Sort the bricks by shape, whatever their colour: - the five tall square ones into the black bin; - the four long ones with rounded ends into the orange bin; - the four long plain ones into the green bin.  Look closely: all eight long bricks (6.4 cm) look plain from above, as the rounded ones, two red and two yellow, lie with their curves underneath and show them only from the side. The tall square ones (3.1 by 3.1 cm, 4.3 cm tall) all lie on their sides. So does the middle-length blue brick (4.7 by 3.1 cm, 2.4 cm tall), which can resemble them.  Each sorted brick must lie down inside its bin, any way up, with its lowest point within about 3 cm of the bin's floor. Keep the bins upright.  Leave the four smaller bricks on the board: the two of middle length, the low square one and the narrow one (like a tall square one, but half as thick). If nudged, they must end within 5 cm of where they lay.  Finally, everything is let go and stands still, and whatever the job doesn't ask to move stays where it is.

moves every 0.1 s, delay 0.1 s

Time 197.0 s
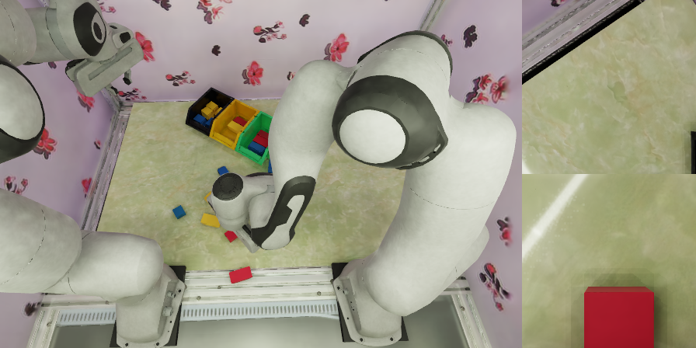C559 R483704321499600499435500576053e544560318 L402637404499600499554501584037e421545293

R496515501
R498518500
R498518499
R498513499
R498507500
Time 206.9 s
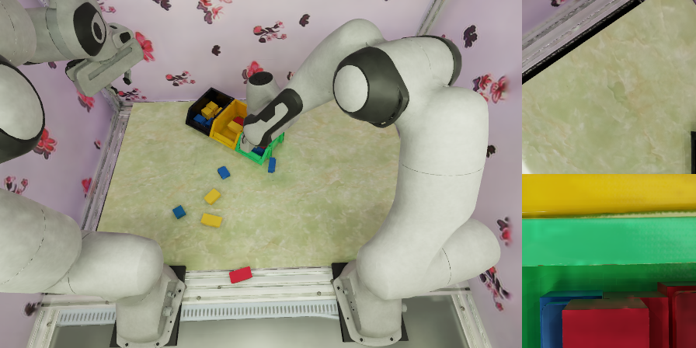C559 R502702407500600500554500584040e557573341 L402637404499600499554501584037e421545293

hold
hold
hold
hold
hold
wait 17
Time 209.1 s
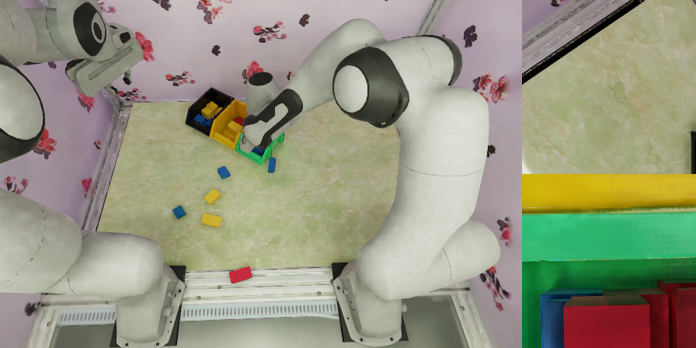C559 R502702407500600500554500584039e556572341 L402637404499600499554501584037e421545293

hold
R500490501
R500480501
R501468502500499500500
R501459501
R500463497499498502500
R499472492498497503500
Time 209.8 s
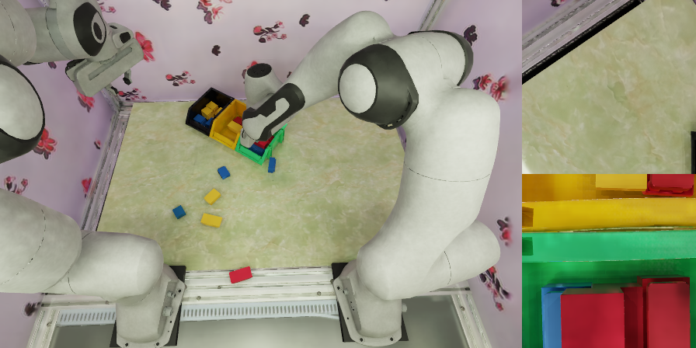C559 R503694408503600502554497584039e557569337 L402637404499600499554501584037e421545293

R500482486497496503500
R500489481496495503500
R499492471496493504516
R497493462497492504516
R496494455497490504509
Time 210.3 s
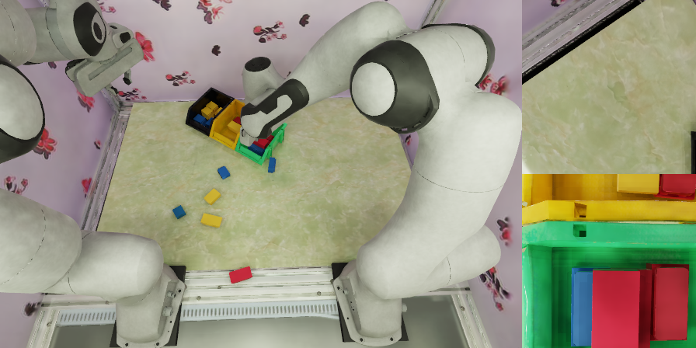C559 R502687401504600501549497587057e559562330 L402637404499600499554501584037e421545293

R496495451498489504500
R496496451499489504500
R497496451499489504500
R497496452499488504500
R496496453499488504500
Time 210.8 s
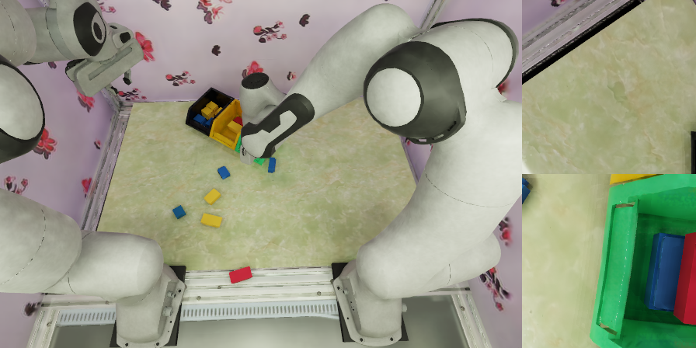C559 R501687383504600501538498593055e560557323 L402637404499600499554501584037e421545293

R495496453499488504500
R495496454499488504500
R494496454499488504500
R494495454500487504500
R493495454500487504500
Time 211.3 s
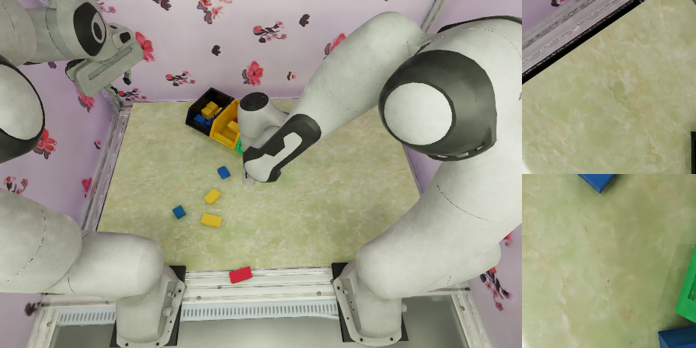C559 R500687365503600500524499597055e560552314 L402637404499600499554501584037e421545293

R493495453500487504500
R493495453500487503500
R493494453500487503500
R492494454500487503500
R492494454501487504500
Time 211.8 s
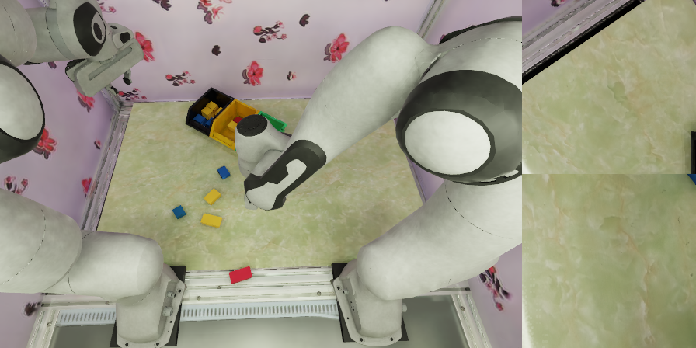C559 R499687349503600499511500599055e560550306 L402637404499600499554501584037e421545293

R492494455501487504500
R493494455501487503500
R493494455501487503500
R492494455501487503500
R491494455501487503500
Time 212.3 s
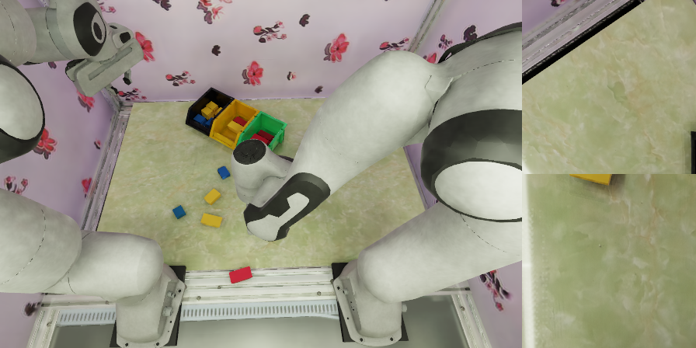C559 R498687331503600499497501600055e560547296 L402637404499600499554501584037e421545293

R491494455501488503500
R491494455501488503500
R491494456501488504500
R492494470501491504500
R493497473502491504500
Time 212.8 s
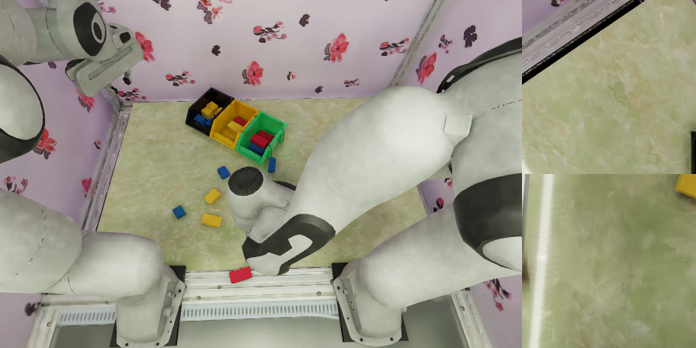C559 R497687313503600499484502599055e560546287 L402637404499600499554501584037e421545293

R492499476501492503500
R492501476501493503500
R491504478500494503500
R491506481500495503500
R490507484500496503500
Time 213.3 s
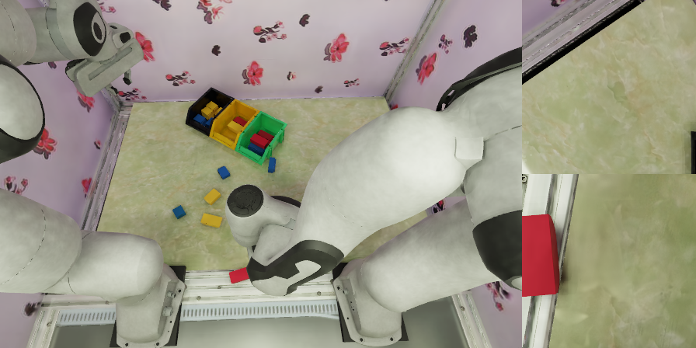C559 R497687306503600501476500597055e560546283 L402637404499600499554501584037e421545293

R490509487499497503500
R489511489498497503500
R488513490496498503500
R488515491495498503500
R488515493494498504500
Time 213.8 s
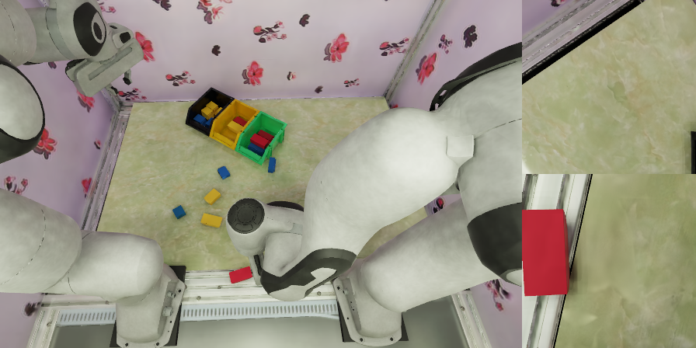C559 R498690303503600506472496596055e559546286 L402637404499600499554501584037e421545293

R487513494494499503500
R487510494494500503500
R485506493494500503500
R483503493495499503500
R483502493496499503500
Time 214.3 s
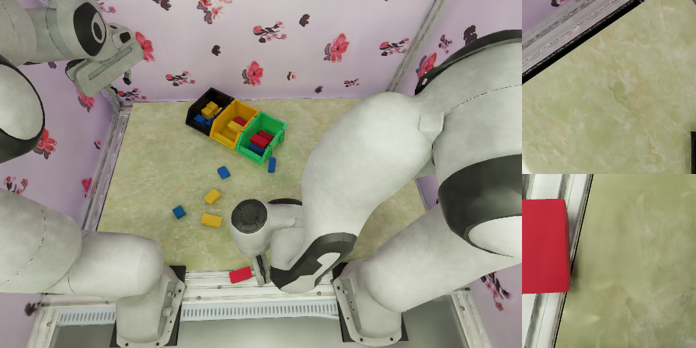C559 R499692303503600504472497596055e557547291 L402637404499600499554501584037e421545293

R483502494496499503500
R485502494496499503500
R490503495497499502500
R495503497
R498502499
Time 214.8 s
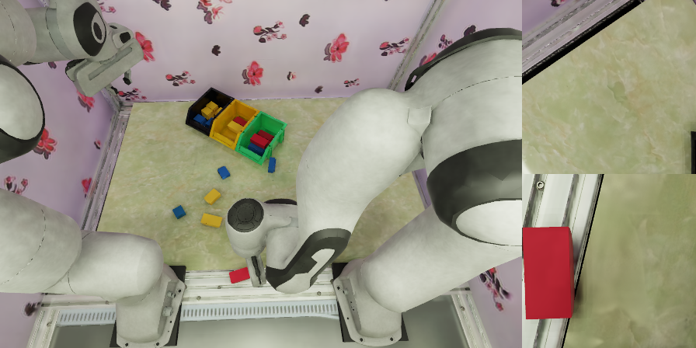C559 R495693301500600501471499596055e555548294 L402637404499600499554501584037e421545293

hold
R501499503
R502498503
R502498502
R502498502
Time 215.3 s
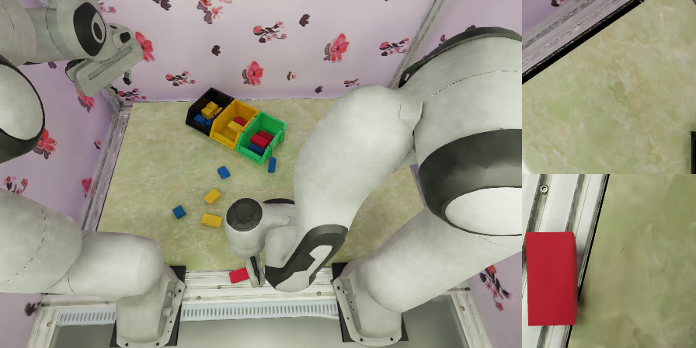C559 R494693301499600500470500596055e554548296 L402637404499600499554501584037e421545293

R502498502
R502498502
R502498502
R502498502
R502498502
R502498502
R502498502
R502498501
R502499501
R502499500
R502500499
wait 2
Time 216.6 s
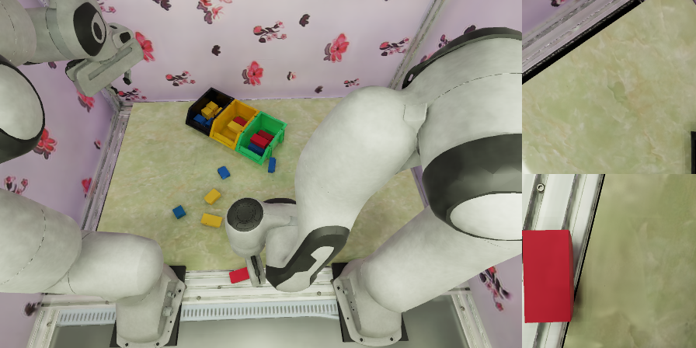C559 R494693301499600501470499596055e555548295 L402637404499600499554501584037e421545293

hold
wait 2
R496502493
R493504488
R489509480
R485514474
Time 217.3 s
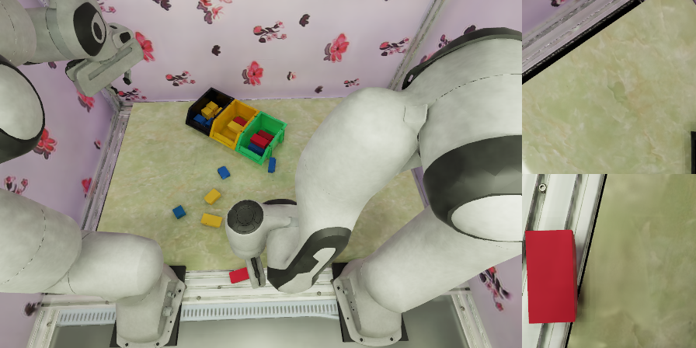C559 R494693299499600502471498596055e554548295 L402637404499600499554501584037e421545293

R482519473498498499500
R481524474496498498500
R483527479495498498500
R485530484495499498500
R488532490496499498500
